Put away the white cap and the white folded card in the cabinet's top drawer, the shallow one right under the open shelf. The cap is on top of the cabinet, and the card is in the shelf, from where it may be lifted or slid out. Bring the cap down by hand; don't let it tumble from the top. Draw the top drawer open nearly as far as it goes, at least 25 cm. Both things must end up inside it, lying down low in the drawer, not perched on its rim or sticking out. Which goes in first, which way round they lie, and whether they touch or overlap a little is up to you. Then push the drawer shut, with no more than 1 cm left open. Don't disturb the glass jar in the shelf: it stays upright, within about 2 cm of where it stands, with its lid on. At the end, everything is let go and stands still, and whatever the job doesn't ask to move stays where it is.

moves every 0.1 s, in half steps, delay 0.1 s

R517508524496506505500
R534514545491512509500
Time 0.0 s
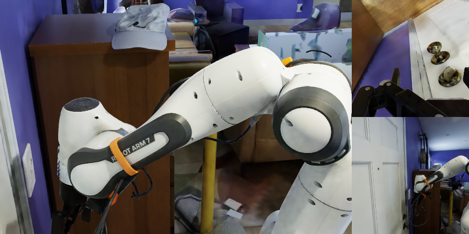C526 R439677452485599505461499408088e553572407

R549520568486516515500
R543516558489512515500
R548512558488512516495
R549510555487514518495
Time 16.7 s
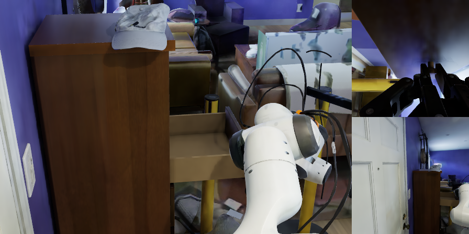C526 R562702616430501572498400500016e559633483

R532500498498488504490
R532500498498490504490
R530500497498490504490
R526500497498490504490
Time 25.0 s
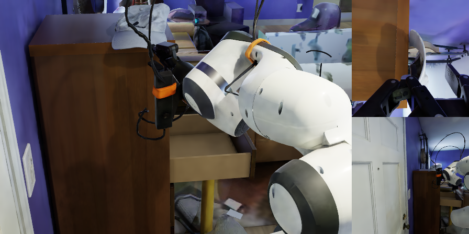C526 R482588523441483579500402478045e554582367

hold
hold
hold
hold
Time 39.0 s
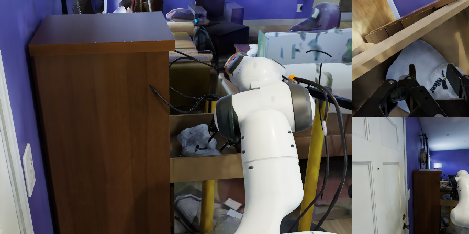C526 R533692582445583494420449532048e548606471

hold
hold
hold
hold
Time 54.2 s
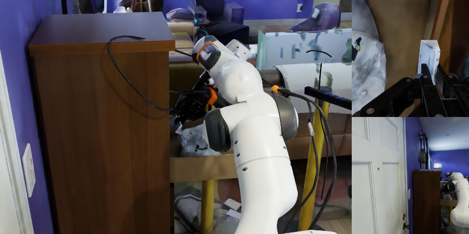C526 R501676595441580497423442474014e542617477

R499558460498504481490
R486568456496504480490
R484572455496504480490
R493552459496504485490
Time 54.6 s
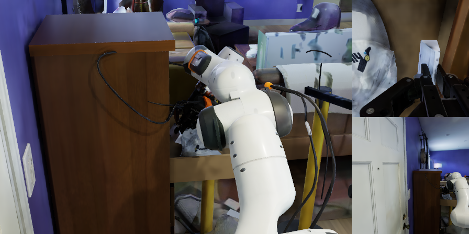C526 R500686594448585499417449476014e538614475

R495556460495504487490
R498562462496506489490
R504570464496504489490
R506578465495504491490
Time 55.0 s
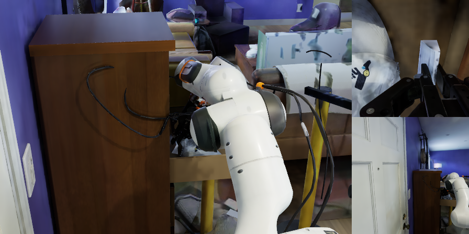C526 R498694592452588500415453477014e534613474

R508570470496500494490
R508562475
R508542479
R504524482
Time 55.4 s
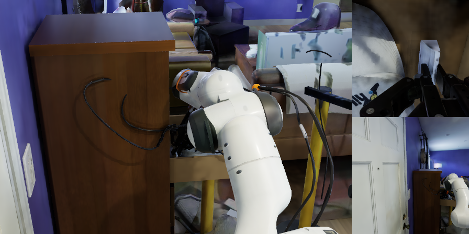C526 R498705590454589501413455481014e532614474

R500512482500496500515
R499506484500496500515
R497504483500496500515
R498506481500496500508
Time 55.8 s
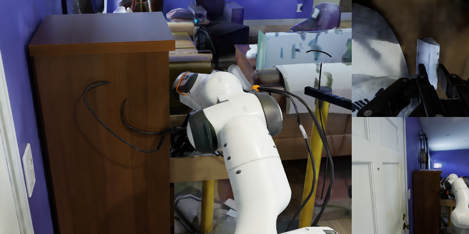C526 R499707590455589501412456481026e532615474

R497504483
R499502484
R502500486
R503500488
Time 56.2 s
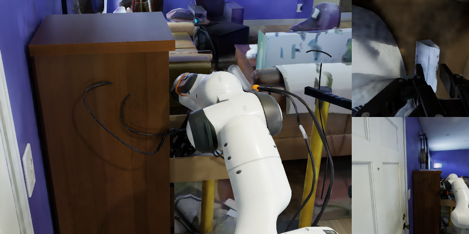C526 R498708589455589501413456479029e532614474

R503500493
R504498497
hold
R512474503
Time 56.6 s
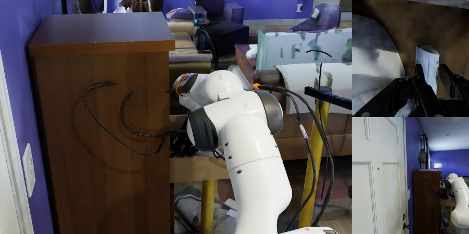C526 R498708588455589500413456479029e532613473

R522454506
R533428505
R541410502
R545398499
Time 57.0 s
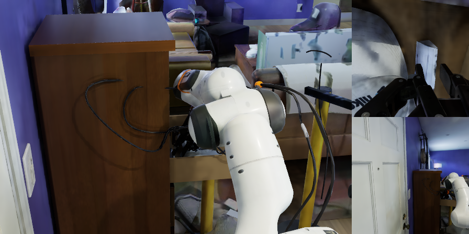C526 R501703589455589501412457479029e534610472

R547394498
R533424500
R520456501494500499500
R506484501494502499500
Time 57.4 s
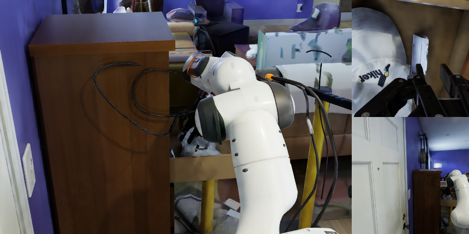C526 R507690588454589502413456478029e537606470

R501500503494502499500
R498502504494502499500
R498502504494502499500
R499502506495502497500
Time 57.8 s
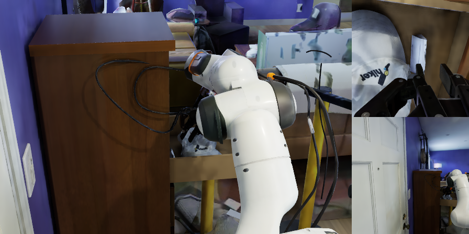C526 R508688588454589501413455477029e538605469

R501502512
R501502512
R500504509
R500502504
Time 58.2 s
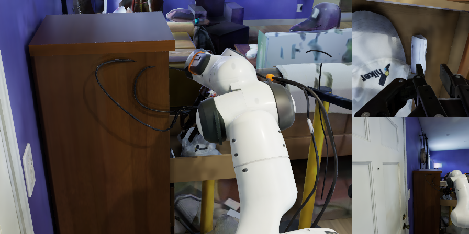C526 R508688588455589499413455479029e537607470

R499500502
hold
hold
hold
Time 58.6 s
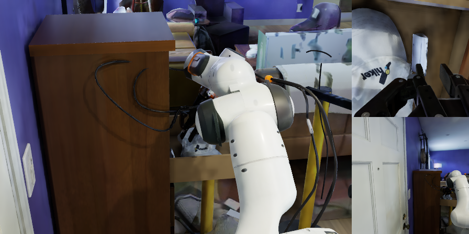C526 R508688589455589499413456479029e537608471

hold
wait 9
R528492498502510501488
R558484499504520502488
R582474499505528503490
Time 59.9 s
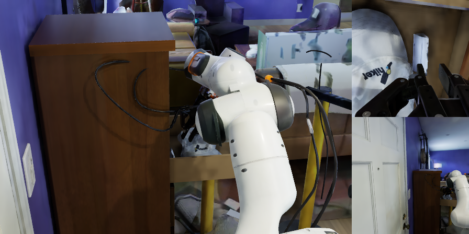C526 R509688589456590500412457481022e537607471

R571472501506524505500
R569470500507528508492
R571470501506530510492
R579472502509534509494
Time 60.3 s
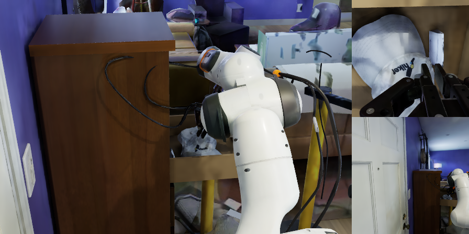C526 R522685589457590506410457490012e540602468

R559478502507528508500
R561478503509532513495
R564478504511536519500
R553484505511532519500
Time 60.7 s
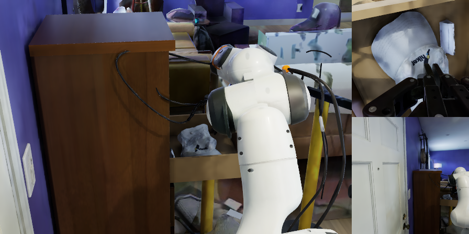C526 R533682590456589515411455502006e543598464

R558486503513536524500
R559486506514538527500
R561488507517542530500
R564490506519542534490
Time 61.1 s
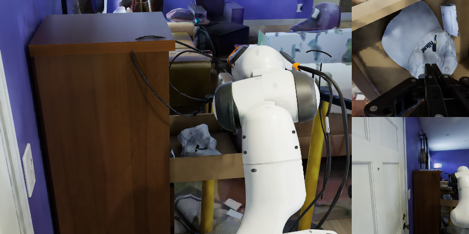C526 R542680591451583527418446516004e546595461

R560492504521540535495
R556494503521540535500
R549496504521538535500
R545498504521538535500
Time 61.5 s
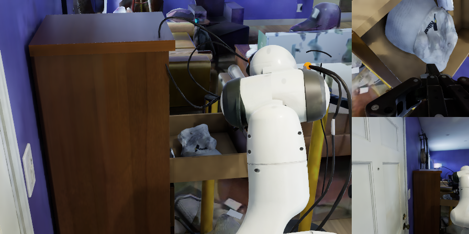C526 R551680592445573542431433527000e550592459

R542498505524538534500
R544498506524538534500
R545498504522538533500
R547500505522540533500
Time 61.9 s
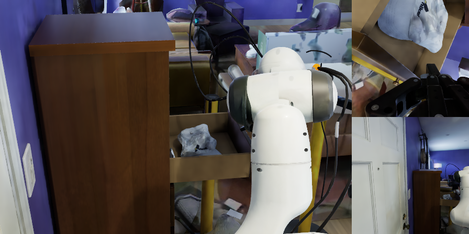C526 R559680594443555560454417533000e553591457

R548500505520540532500
R549502504520540532500
R555514506518540533500
R557524510516540532500
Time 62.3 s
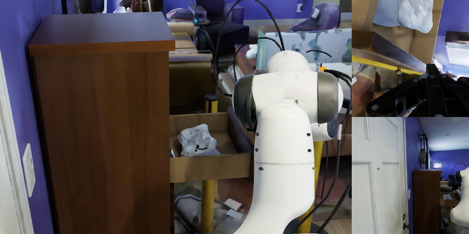C526 R565681595447539575477408532000e556591457

R546546515505520513500
R532566522494502495500
R509574527484484481500
R493574532480476473500
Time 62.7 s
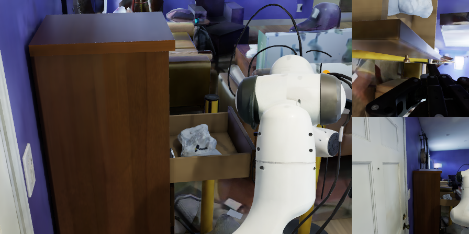C526 R570687594452536580487407533000e557593459

R473556529484482479500
R458538527489492486500
R436526518495498493500
R421518509496498500500
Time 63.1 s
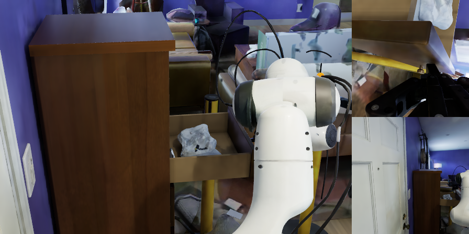C526 R566693596448545573475411537000e556596462

R410514503
R397510497497498507500
R391508492497498510500
R390504489497498510500
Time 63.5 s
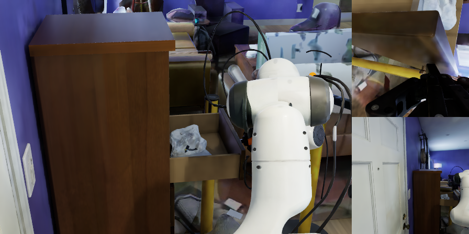C526 R555695596446546571474411538000e553596463

R388502484497498510500
R388500484497498510500
R391498483500498509500
R389498482500498509500
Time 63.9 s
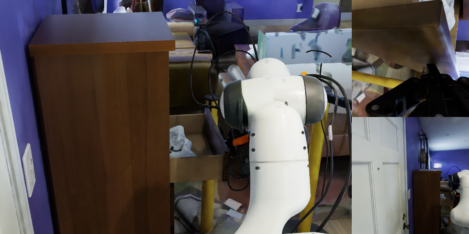C526 R541695595442544569478410539000e550596462

R390496480500498509500
R391496481501498507500
R391496481501498507500
R390496480501498507500
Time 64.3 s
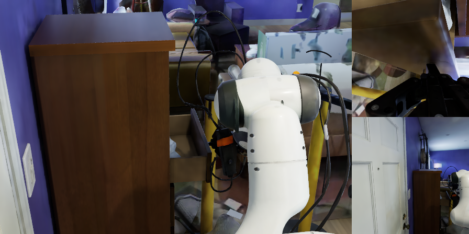C526 R528695594439542567482410539000e547595461

R391496481502496505500
R391496481502496505500
R396496481502496505500
R406496484
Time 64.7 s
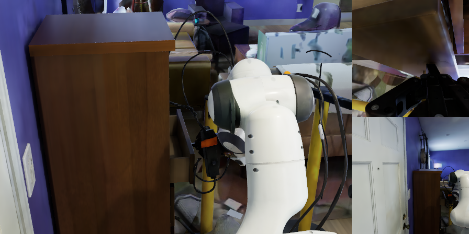C526 R512695592435539565485409540000e543595461

R434496486
R443496488
R453496491
R457496493
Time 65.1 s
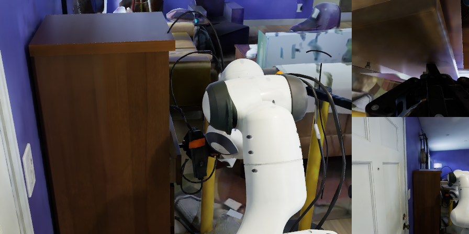C526 R502695590434538564486409540000e540595461

R463496493
R463496493
R466496493
R467498495
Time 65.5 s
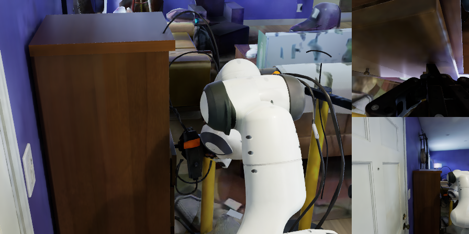C526 R498695590434538564486409540000e539595460

R467498495
R467498495
R463498493
R463498493
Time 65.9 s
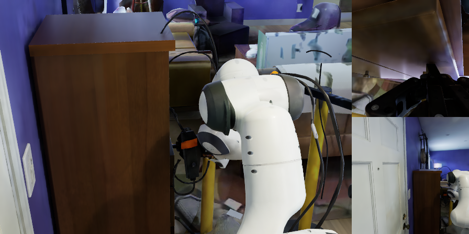C526 R496695589434538565486409540000e538595460

R463498493
R463496493
R463496493
R463496493
R463496493
R463496493
R463496493
R463496493
R489488486503498499529
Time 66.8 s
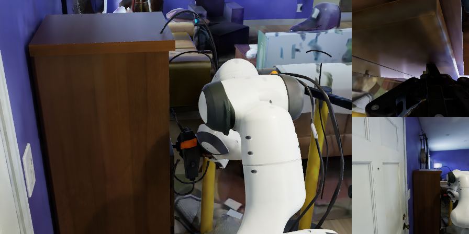C526 R496695589435539565486409540000e538594460

R514478480504498500529
R514478480504498502526
R533472478504498500540
R547474476503498499538
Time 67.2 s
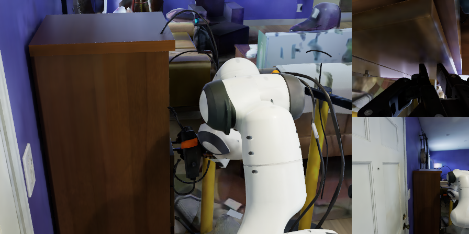C526 R497694588435538565487409540025e539593459

R556476476503498499529
R545482480502500501520
R540484481499500502540
R533486482499500502531
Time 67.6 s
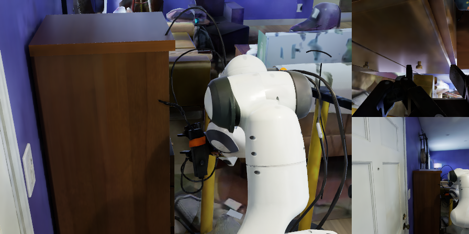C526 R503691587435538566486409538057e541591456

R530488483499500502529
R529488485499500502522
R527488486499500502514
R526488488499500502505
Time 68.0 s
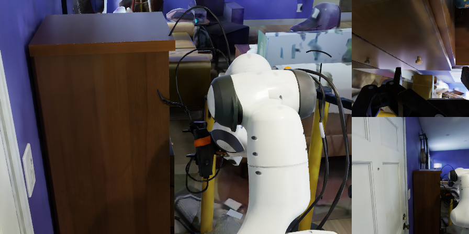C526 R507690585435538565485409538085e542590455

R526488488
R525488490
R520490490
R515492492
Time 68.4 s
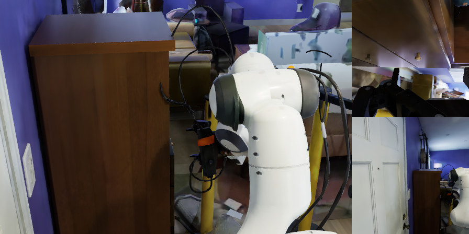C526 R510689584434538565485409538087e543589454

R511494492
R508496493
R507496495
R506496496
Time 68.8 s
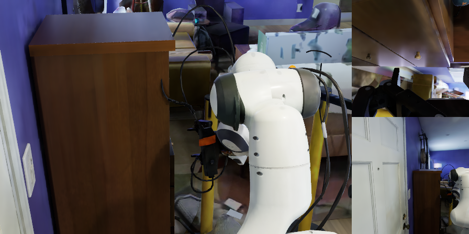C526 R510689584434538565485409538087e544588453

R504496497
hold
hold
hold
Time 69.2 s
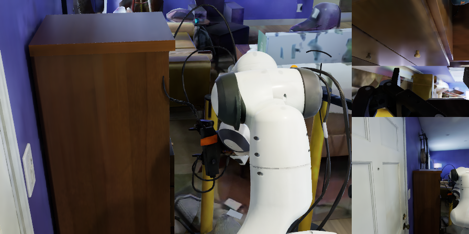C526 R511688583434538565486409538087e544588453

hold
hold
hold
hold
hold
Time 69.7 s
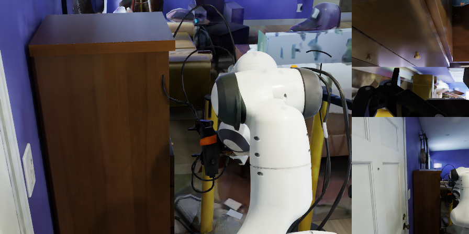C526 R511688583434537565486409538087e544588453

hold
hold
hold
hold
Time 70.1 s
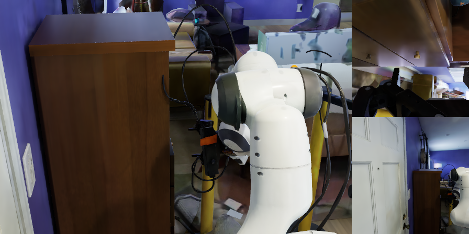C526 R511688583434537565486409538087e544588453

hold
hold
hold
hold
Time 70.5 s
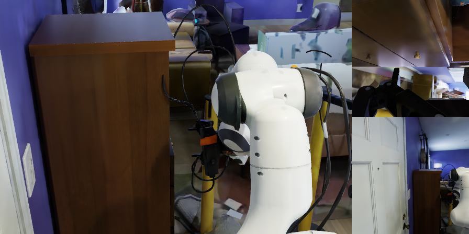C526 R511688583434537565486409538087e544588453

hold
hold
hold
hold
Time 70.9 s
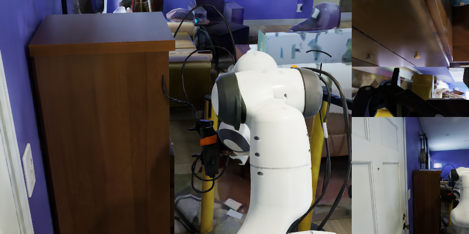C526 R511688583434537565486409538087e544588453

done
